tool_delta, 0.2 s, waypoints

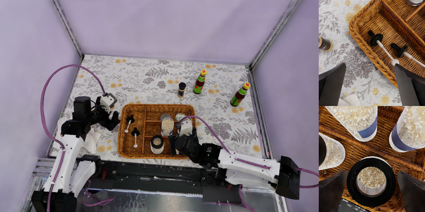R 113 889 297, -30 65 69, 93 4 36, 79. L -204 819 402, 56 58 59, 73 -1 -68, 75. Camera 990, 2 87 49, 100 -2 0

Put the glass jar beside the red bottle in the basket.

R494503501499498499503 L500500500500500500501
